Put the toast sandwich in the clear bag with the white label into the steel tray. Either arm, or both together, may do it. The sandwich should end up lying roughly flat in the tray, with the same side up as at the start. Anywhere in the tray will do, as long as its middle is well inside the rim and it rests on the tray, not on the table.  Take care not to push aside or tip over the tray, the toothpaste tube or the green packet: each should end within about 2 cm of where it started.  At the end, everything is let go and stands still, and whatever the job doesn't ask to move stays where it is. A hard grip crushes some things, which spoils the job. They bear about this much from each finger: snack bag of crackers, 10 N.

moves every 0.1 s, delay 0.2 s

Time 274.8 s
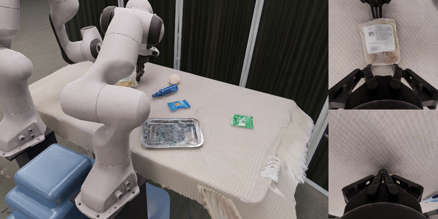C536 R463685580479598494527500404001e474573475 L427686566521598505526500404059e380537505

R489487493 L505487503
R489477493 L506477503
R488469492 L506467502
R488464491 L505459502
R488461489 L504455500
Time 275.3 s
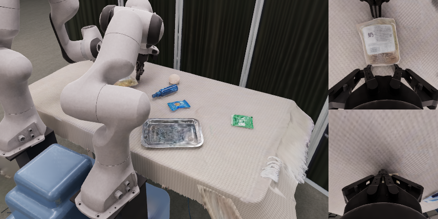C536 R463682581480598496527501404001e473572474 L427684566520598505526500403059e380536503

R487468487 L503460498
R486475485497502501499 L503466496
R486486484497502501499 L502476495
R485494484497502501499 L502484495
R485498485497503501499 L501489496
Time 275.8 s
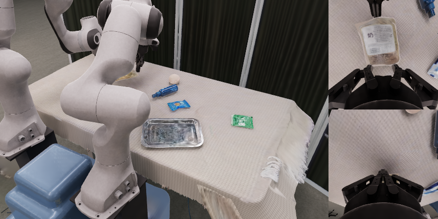C536 R464670582481598497528502404001e473567472 L428674568521598505526499403059e376532498

R485499486497503501499 L501491496
R485498487497503501499 L502490497
R486498487497503501499 L502490498
R486497488498502501499 L502490498
R487498490 L503492499
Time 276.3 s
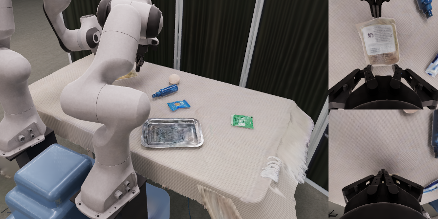C536 R464670581481598496527501404001e473565471 L428673566520598504525499403059e375531496

R487499492 L504493500
R487501493 L504495501
R488502494 L504495502
R488502494 L505495502
R488501494 L505495503
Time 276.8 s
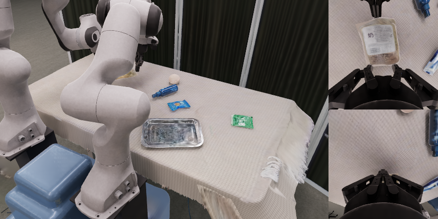C536 R463670580482598496527501404001e473563470 L427672566520598504525498403059e374530494

R488501495 L505495503
R488501495 L505495503
R488501495 L505495503
R488501495 L505495503
R488501495 L505495503
R488501495 L505495503
R488501495 L505495503
R489497492 L506490501
R490492489499502502499 L507486499
R496488480499504502499 L512482491501502499500
R501486472499505502499 L517479485501503499500
R507486460499507502499 L522479475501505499500
R511488452499509503499 L526481469501507499500
R513491445500510503499 L528484464501508499500
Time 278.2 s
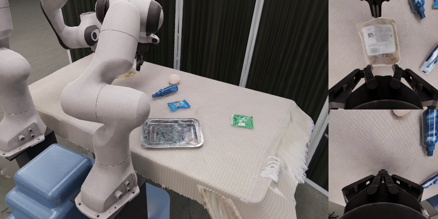C536 R466666576482598495524500403001e474559467 L430669562520598503523498403059e373528491

R514492442500510503499 L528487462501509499500
R513494441500510502499 L528489461501509500500
R512494442501510502499 L528490461501509500500
R512495443501510502499 L528491462501509499500
R513495443502510502499 L529491462501509499500
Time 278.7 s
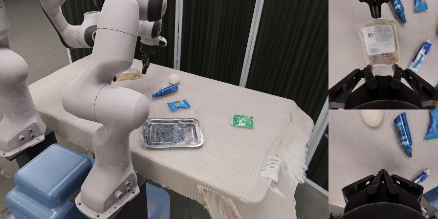C536 R477663556481598496512498401001e476545454 L440665547520598501511498401059e372526484

R513496444502510502499 L530492462501509499500
R513496444502509502499 L531493462501509499500
R513497445502509502499 L531493462502509499500
R513497446502509502499 L531493463502509499500
R513497447502509501499 L532494464502509498500
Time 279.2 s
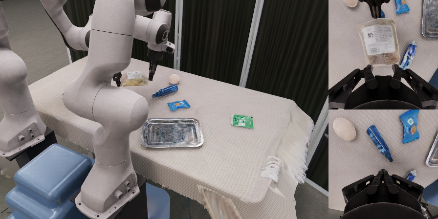C536 R486663539480598498501498400001e476536443 L447665534520598498501498400059e372525480

R513497448502508501499 L532494464502509498500
R513497449503508501499 L533495464502509498500
R513498449503508501499 L533495464502509498500
R514498450503509501499 L535496465502509498500
R515498451503509501499 L536496465502509498500
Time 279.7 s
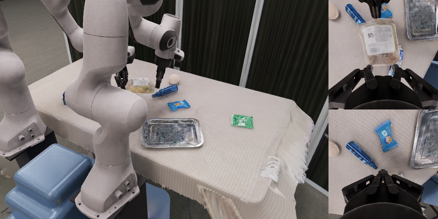C536 R495663520480598500489498401001e474530432 L456664519519598496489498401059e374525477

R516498452503509501499 L538497466501509497500
R517498452503509501499 L539498466501509497500
R518499453503508501499 L539501466501509498500
R518500453503508500499 L540504465501508498500
R518501453503508500499 L541506465500508498500
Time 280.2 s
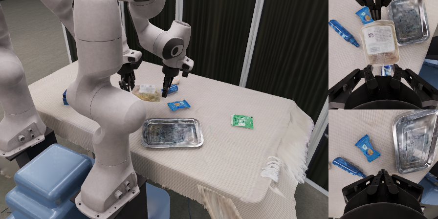C536 R504664499480598502477497403001e472526421 L466663503519598495477499403059e376526475

R519501453504509500499 L541508465500508498500
R519502454504509500499 L541510465500509498500
R519502454504509500499 L542511465499509498500
R519504454503509500499 L542513465499508498500
R519506455503509500499 L542515465499508498500
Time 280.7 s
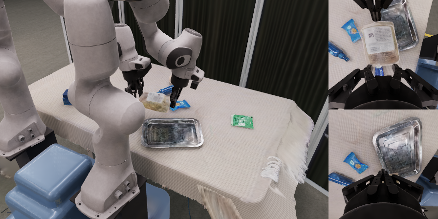C536 R513666481480598505466498406001e470524414 L476664489518598493466499406059e381527475

R519510456503508500499 L542519465499508498500
R519513456503508500499 L542522465499508497500
R516517462503507500499 L540526469499507497500
R514520467503506500499 L537529472499506497500
R510522477502505500499 L531530480499504498500
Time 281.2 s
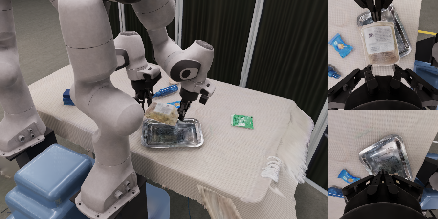C536 R522670464481598508456499410001e471524411 L485669476517598491456499410059e390531476

R507525485502503500499 L527531487499503498500
R504525493 L523527493499502497500
R502523498 L521524497499501497500
R501517500 L519516498499501497500
R500512502 L519510499500500497500
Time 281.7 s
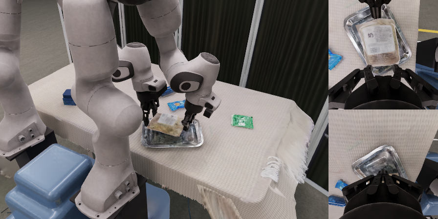C536 R524677458482598510452500412001e475524412 L488678471515598490453498412059e398536477

R500507503 L518505500500500496500
R500505504 L518503501500500496500
R500505504 L518502501500500496500
R499505504 L517502501500500496500
R499505504 L517502501500500496500
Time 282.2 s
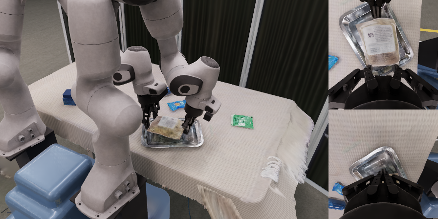C536 R524678457482598510452500412001e477525414 L488679471515598490452498412059e400538478

R499505504 L517502500500500496500
R499505504 L517502500500500496500
R499505504 L517502500500500496500
R499505504 L517502500500500496500
R499505504 L517502500500500496500
R499505504 L517502500500500496500
R499505504 L517502500500500496500
R502510504 L520507500500500496500
R505515504 L523512500500500496500
R507519503 L525516500500500496500
R509523503 L526519499499499497500
R507522503 L524518499499499497500
R505519503 L522516499499499496500
R505514502 L518511501500500496500
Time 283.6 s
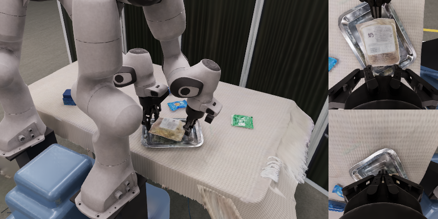C536 R526682457482598510452501412001e480526417 L490683471515598490452498412059e403539478

R506510502 L514507502500500496500
R509507500 L509504504500500496500
R512505498 L504503505500500497500
R514504496 L498502506
R516503495 L493502507
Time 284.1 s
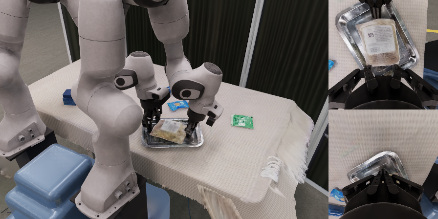C536 R527684457482598510453500412001e482528420 L491685471516598490452499412059e404541479

R515501495 L489501507
R516498495 L487499507
R515495495 L487495507
R515492494 L487491506
R516483494 L487482506
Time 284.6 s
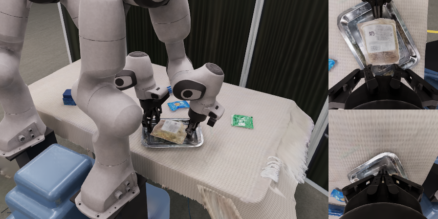C536 R528684457481598510453500412001e482527419 L490685472517598490453499412059e403540479

R518473494 L486475507
R521457494500501499540 L482461508500501500525
R523445493501502498540 L478450509499501501525
R526436492501503498540 L472443511500501501522
R528432490501503498540 L468439512500501502512
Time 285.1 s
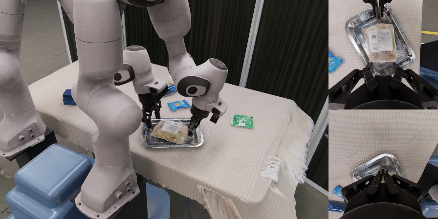C536 R531674456480598508455498411018e476525412 L490672473520597489454500411077e394534477

R526440490501503498540 L467448512
R523451490501502498540 L469458511
R517470492501502498540 L474477508
R513484493500502499534 L479492506
R511494494499502499525 L484502505
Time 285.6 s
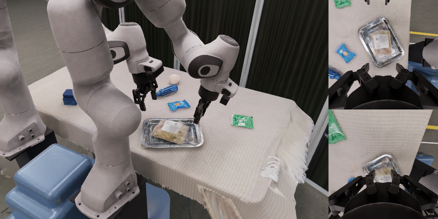C536 R536656454481598510454500411060e467522402 L485655475520598490454501411085e381527472

R510498494499502500515 L487506504
R511498495499502499506 L489506504
R511498495 L491504504
R511498496 L495502503
R508499498 L498499501
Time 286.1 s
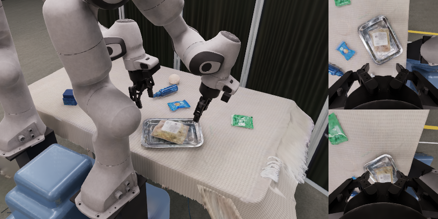C536 R536655453481598510453500412085e465522400 L481655476518598490453499412085e377526470

R505500499 L499498500
R502501500 L500498499
R501502501
R500502501
hold
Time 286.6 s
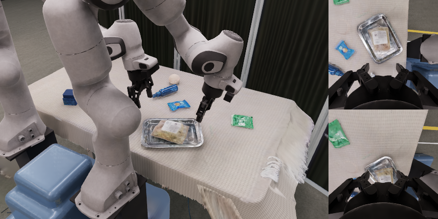C536 R539654453482598510452500412085e466522400 L481655476518598489452499412085e377526470

hold
hold
hold
hold
hold
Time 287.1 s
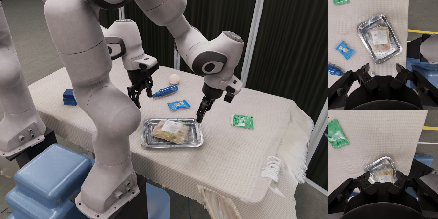C536 R539655452482598510452500412085e466522400 L481655476518598489452499412085e377525470

hold
hold
hold
hold
hold
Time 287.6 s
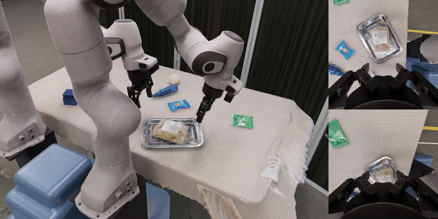C536 R539654453482598510452500412085e466522400 L481655476518598489452499412085e377525470

hold
hold
hold
hold
hold
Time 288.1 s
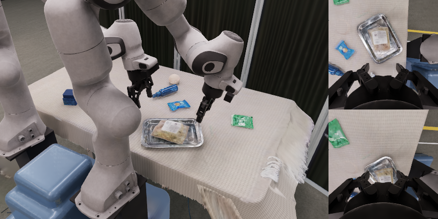C536 R539654453482598510453500412085e466522400 L481655476518598489452499412085e377525470

done
